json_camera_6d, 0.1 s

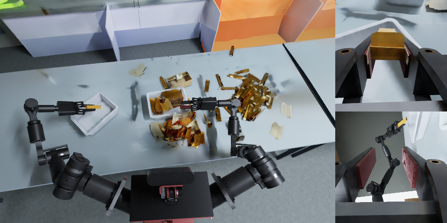R 98 -43 1208, -100 4 -3, 0 58 81, 40. L -541 -26 1316, 76 -3 65, 38 83 -41, 26. Camera 1313, 0 -48 -88
{"right": {"position": [0.098, -0.043, 1.208], "rotation": [-0.050, -0.810, 0.584, 0.000, 0.585, 0.811], "gripper": 0.040}, "left": {"position": [-0.541, -0.026, 1.316], "rotation": [0.523, -0.563, -0.640, 0.383, 0.826, -0.414], "gripper": 0.026}}

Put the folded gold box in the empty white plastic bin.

{"right": {"position": [0.098, -0.043, 1.209], "rotation": [-0.049, -0.810, 0.584, 0.001, 0.585, 0.811], "gripper": 0.041}, "left": {"position": [-0.524, 0.025, 1.400], "rotation": [0.511, -0.587, -0.628, 0.386, 0.809, -0.442], "gripper": 0.021}}
